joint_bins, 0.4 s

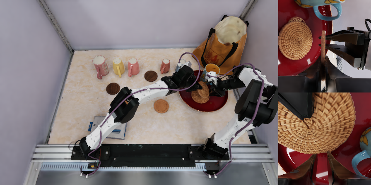R joints -25 106 73 -63 -39 -101, 324 -367 64, 20 61 -77, 96 -28 2, 19. L joints -57 143 122 -7 8 -64, 333 -294 118, 36 -80 -47, -16 -55 82, 6. Camera -107 17 855, 49 4 -87, 1 -100 -4

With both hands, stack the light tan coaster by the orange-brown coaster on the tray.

125 137 129 132 128 123 54 128 137 135 130 128 128 0
